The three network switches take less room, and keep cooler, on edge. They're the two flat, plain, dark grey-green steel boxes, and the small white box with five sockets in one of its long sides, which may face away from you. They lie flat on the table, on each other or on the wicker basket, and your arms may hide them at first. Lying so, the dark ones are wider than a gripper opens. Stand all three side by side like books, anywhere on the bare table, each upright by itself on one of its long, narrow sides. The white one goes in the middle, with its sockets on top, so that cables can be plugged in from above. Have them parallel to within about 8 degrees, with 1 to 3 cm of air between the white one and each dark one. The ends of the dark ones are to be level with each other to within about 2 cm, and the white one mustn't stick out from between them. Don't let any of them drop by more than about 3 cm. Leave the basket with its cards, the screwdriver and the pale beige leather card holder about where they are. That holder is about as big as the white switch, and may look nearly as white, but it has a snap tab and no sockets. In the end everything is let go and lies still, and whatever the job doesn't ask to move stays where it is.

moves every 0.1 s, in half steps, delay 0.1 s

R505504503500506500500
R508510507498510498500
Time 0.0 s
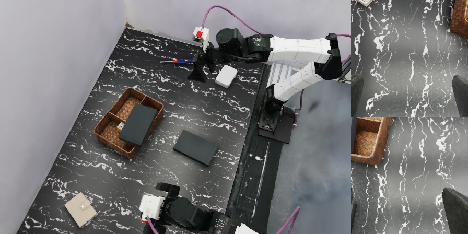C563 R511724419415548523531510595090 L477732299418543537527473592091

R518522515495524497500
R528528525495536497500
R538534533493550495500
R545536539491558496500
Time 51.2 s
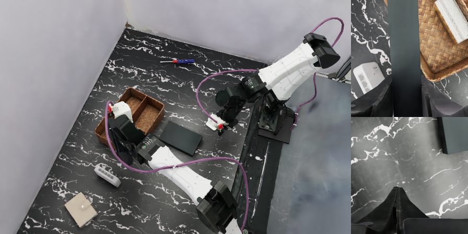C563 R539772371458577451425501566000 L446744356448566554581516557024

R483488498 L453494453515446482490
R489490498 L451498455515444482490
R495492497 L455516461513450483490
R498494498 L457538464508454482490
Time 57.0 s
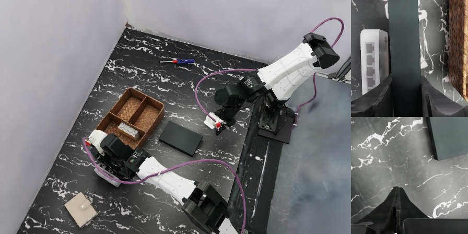C563 R537771371456575451426500567000 L437762344439571535550500586024

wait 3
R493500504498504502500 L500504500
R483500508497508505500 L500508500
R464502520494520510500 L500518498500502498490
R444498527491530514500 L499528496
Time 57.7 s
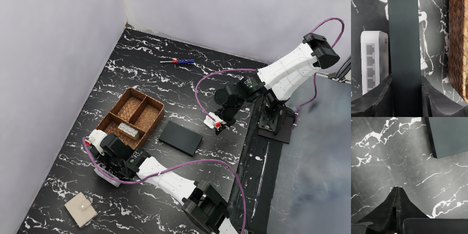C563 R537772373454575452427500569000 L437762344439571536550500586024

R426498535486542519500 L501536496499504496490
R412498540485548524500 L501542494497504495490
R404498546485554526500 L499538494
R398494547484556528500 L495540497
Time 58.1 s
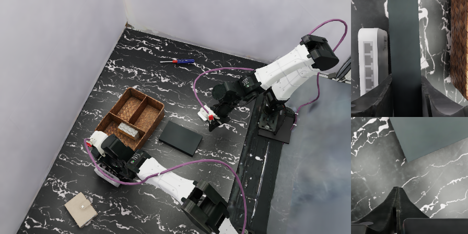C563 R528774379441569458441500581000 L437764344439571536551501586024

R394488548482558531500 L497546497
R392484550483558532500 L500550498
R393482552483560534500 L500550498499502494490
R393478554483560534500 L500546498
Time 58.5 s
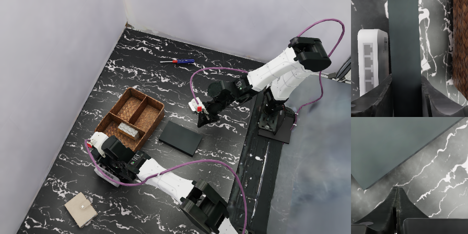C563 R516776385427561470462501593000 L437767344439571536551501586024

R395478554483560534500 L500540498
R397476555481560535500 L500536498
R410472548485552534500 L500532498
R421464542486546532500 L500532498
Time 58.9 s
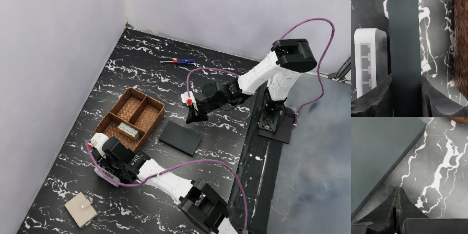C563 R505779392417554485485504599000 L437768344439570536551501586024

R437456530490534529500 L501532496499502494516
R447454522493524524500 L501532496499502494516
R456458516494518520500 L503528495498502492515
R462462512496514517500 L508526492496500491500
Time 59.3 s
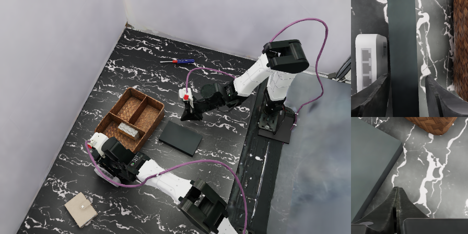C563 R502778394413549492494506600000 L435767344437568537551500586037

R465466510497512515500 L516520490493500487506
R467468507499510515500 L520506489491500488506
R469470507499510513500 L520488489491500488528
R473472506498508511500 L520472489491500488524
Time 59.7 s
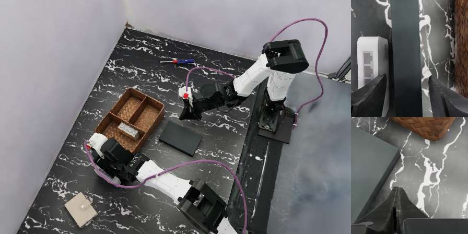C563 R499776395411546494497507600000 L435768344438569537551500586049

R482480504498506509500 L518472490494500489518
R492492502 L520470489494500489500
L522476489492500490500
R502504500 L520470489494500489500
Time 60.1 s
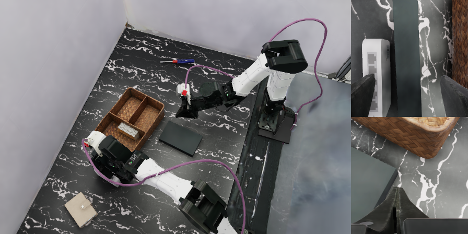C563 R497773396409541497500507600000 L435764344439570537551500586067

R504504499 L519466492494500491500
R503504497 L520472489494500491500
R503504497 L522484489494500491500
R504504499 L522484489494500491500
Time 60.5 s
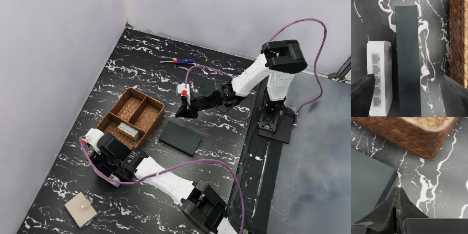C563 R497773396409541497500508600000 L434760344438569537551500586067

R504504499 L520480489494500493500
R504504499 L517472492496500493500
R503504497 L517472492497500495500
R504504499 L517476492497500495500
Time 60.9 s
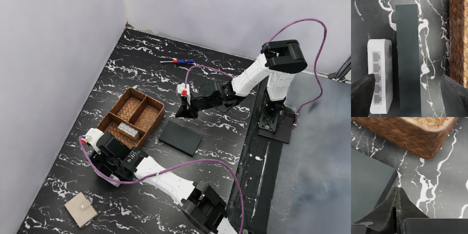C563 R497773396409541497500508600000 L434758344438569537551500586067

R504504499 L521488491494500493500
R504504499 L520490489494500493500
R504504499 L520488489494500493500
R504504499 L519488492496500493500
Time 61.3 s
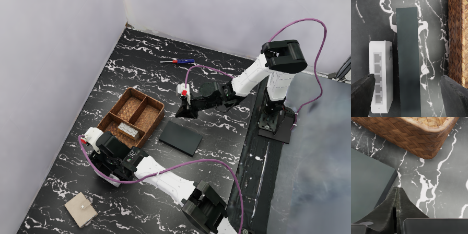C563 R497773396409541497500508600000 L434758344439570537551500586067

R504504499 L519488492496500493500
R504504499 L515488495
R504504499 L513492495
R504504499 L509492496
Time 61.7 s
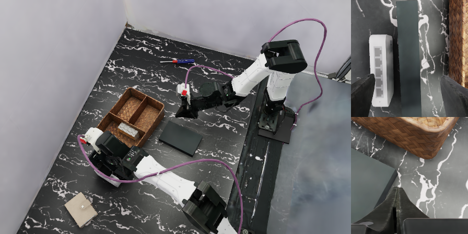C563 R497773396409541497500508600000 L436758343441573535552500586067

R504504499 L504490499
R504504499 L500492502
R504502499 L498496502
hold
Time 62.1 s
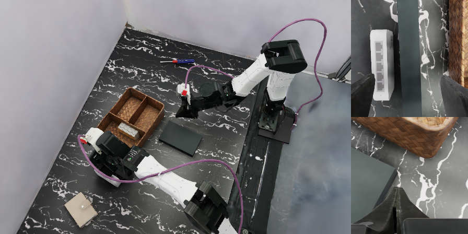C563 R497774396409542497500507600000 L437756343441573535552500586067

hold
hold
hold
hold
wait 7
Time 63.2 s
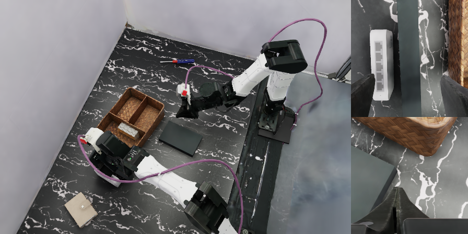C563 R497774396409542497500507600000 L437756343441573535551500586067

hold
hold
hold
hold
hold
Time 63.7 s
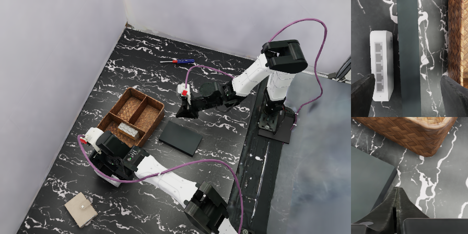C563 R497774396409542497500507600000 L436756343441572536551500586067

hold
R498508500 L502496498
R498514500 L505490497502502500500
R495530497 L521484485507508494484
R493544495 L540478475512514491484
R490548492 L562482458519522486471
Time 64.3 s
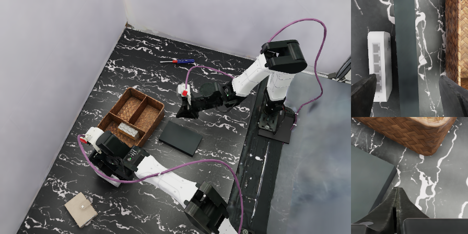C563 R497776396410543497500507600000 L438755343443572539554497584052

R490542490 L576490444525526482483
R485520489 L566498455523526485488
R482508483499498506500 L569510460525530482483
R480504482 L574520465525534482484
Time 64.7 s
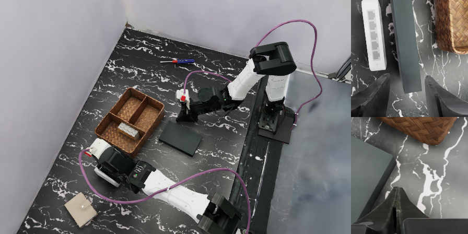C563 R497782394410544496499507600000 L447752335452571552559483579032

R480502484499498504500 L573528470523532483488
R473500479498494502500 L578526462525532482479
R462494478499490504500 L578522464527534484480
R458488475499486504500 L577522467525534484487
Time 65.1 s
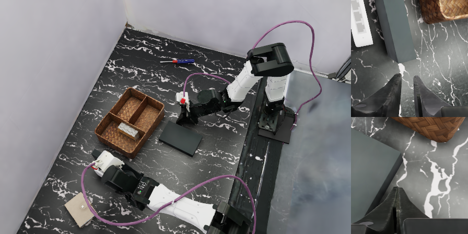C563 R496783393411545495498507600000 L457756328465568564565468569000

R456492469498480500500 L580526464527534484500
R455496463500472498500 L584530463529536481500
R457498460499470496500 L584534465527534482500
R455502453499464496500 L586536463529536481500
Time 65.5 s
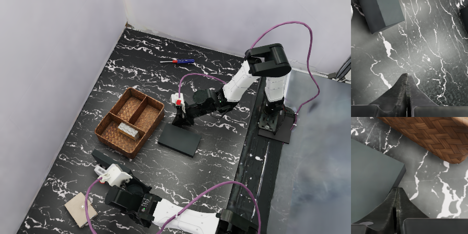C563 R491782388412545486488508599000 L465759322478562575569455557000

R456504450501460494500 L592538463531536481500
R458506450500460492500 L593538465528536479500
R459506443500456492500 L600542462530536477500
R464508438502454489500 L604542461531538475500
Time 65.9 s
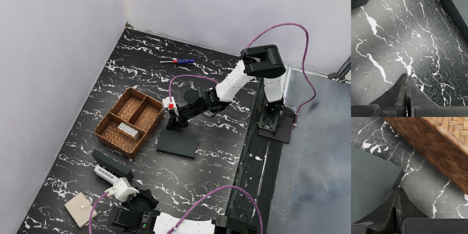C563 R486781382416546472473509596000 L473764316490554584573447543000

R469512443502458489500 L599544466527534474500
R473514434502454489500 L596548471524530470500
R475514426501450487500 L593546476522526471500
R479516414503444485500 L581534484519520473500
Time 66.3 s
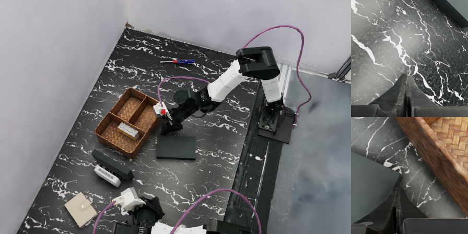C563 R481781377423549460459509591000 L480768311502547588576442530000

R484516407505438485500 L567522489515514476500
R496516398505436485500 L555514498513508477500
R507520394507434484500 L547508500511506477500
R520524395506434482500 L545510500509504477500
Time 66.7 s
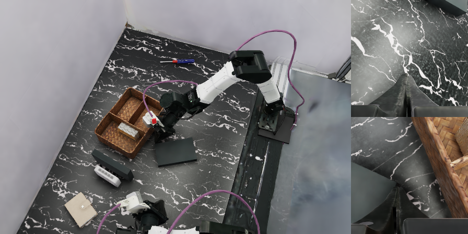C563 R476780366436553444439509579000 L483770309507544590577440523000

R527526398506434482500 L543512499509502476500
R537526400508436482500 L539510500507502478500
R544526402508436480500 L526506498504500483500
R555526406508436482500 L514498499502500491500
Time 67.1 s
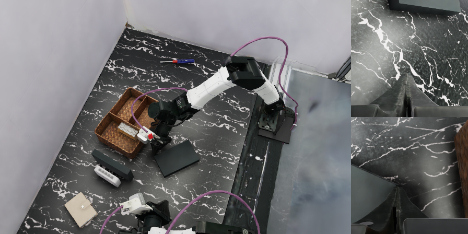C563 R476780351457558431418508557000 L488772309512540591572433520000

R560526409508436482500 L506496501
R568528418508438482500
R570528425508442482500
R565526441506452482500
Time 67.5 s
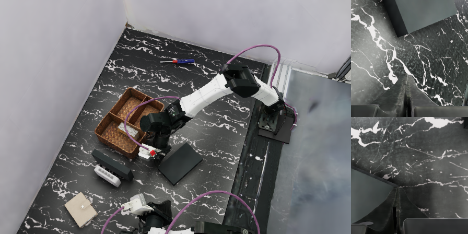C563 R480781339478563426406507534000 L489772309513539591570431519000

R563526453506460482500
R559524462504466483500
R554522466502470483500
R548522469502472483500
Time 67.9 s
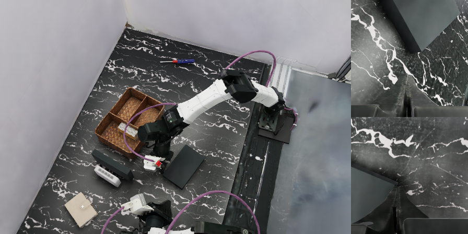C563 R485781334490566426402508521000 L489772309513539591570431519000

R543522472500478484500
R542520475500480484500
R542520475499480486500
R541518473499480486500
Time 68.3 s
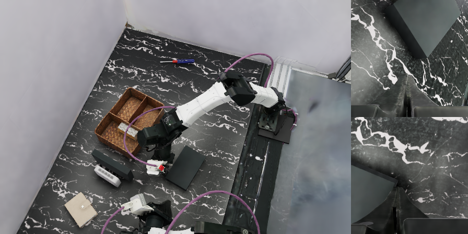C563 R487782333495568427401509515000 L489772309513539591570431519000

R537518473499482486500
R536516476499484486500
R532516479497486486500
R531516483497488486500
